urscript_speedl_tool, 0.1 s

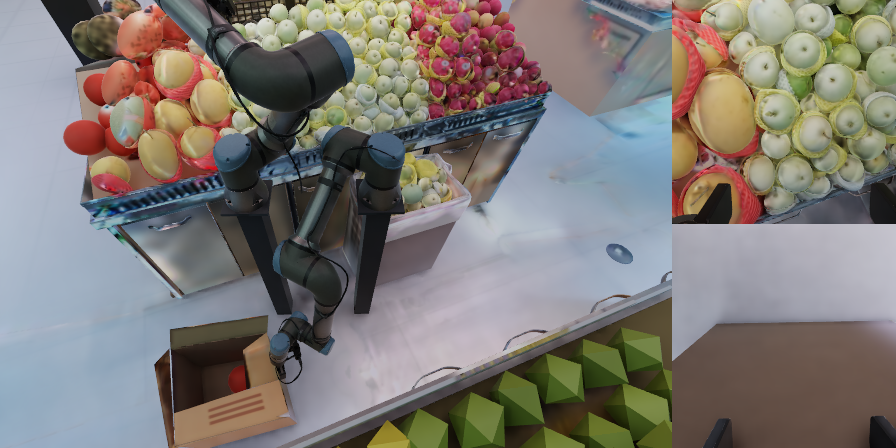R -267 1559 336, -14 99 -5, 37 0 -93, 87. L -381 422 1107, -1 88 47, 100 0 3, 88. Camera 1891, 0 80 59, 100 0 0

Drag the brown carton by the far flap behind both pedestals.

speedl(in_tool([0.023, -0.013, 0.000, 0.03, 0.02, 0.02]), a=5) # right
rq_move(0) # right
speedl(in_tool([0.000, 0.000, 0.000, 0.00, 0.00, 0.00]), a=5) # left
rq_move(0) # left
